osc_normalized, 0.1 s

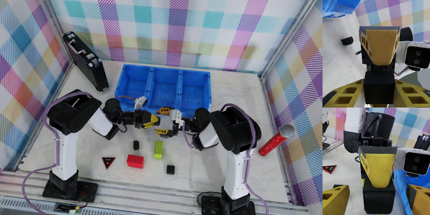R 285 -4 125, 2 100 1, 97 -2 26, 71. L 287 5 124, 0 -100 0, -24 0 97, 31. Camera -128 -44 833, 57 4 -82, 10 -99 2

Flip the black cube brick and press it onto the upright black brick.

[-0.002, 0.000, 0.002, 0.000, 0.000, 0.000, -0.52, 0.000, 0.000, 0.000, 0.000, 0.000, 0.000, 0.49]
